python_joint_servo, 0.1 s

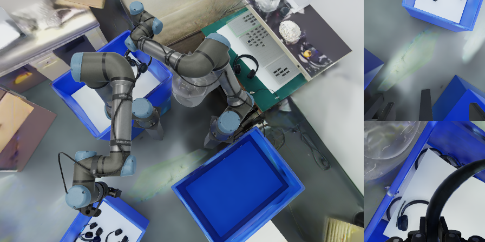R joints -28 -128 -67 -76 98 158, 428 347 135, -15 1 -99, -98 11 15, 17. L joints 101 -82 -99 -90 91 16, -448 296 315, 0 1 -100, 10 100 1, 87. Camera -316 -36 1375, 23 4 -97, 17 -99 0
right.servo_j([-0.486, -2.238, -1.178, -1.329, 1.710, 2.763])
right.gripper.move(0.017)
left.servo_j([1.758, -1.438, -1.735, -1.563, 1.591, 0.286])
left.gripper.move(0.087)

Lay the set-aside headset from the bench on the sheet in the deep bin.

right.servo_j([-0.375, -2.254, -1.194, -1.263, 1.715, 2.982])
right.gripper.move(0.000)
